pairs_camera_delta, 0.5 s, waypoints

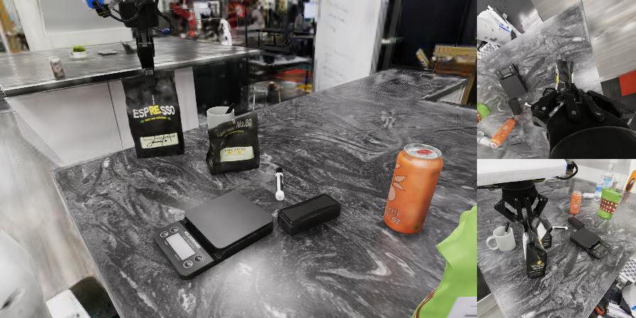R -210 -188 721, 3 91 40, -26 -38 89, 12. Camera 388, -3 -88 -47

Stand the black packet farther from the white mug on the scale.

position x=+86 y=+61 z=-162 rotation rx=+1.2 ry=+9.1 rz=+3.8 grip=-11
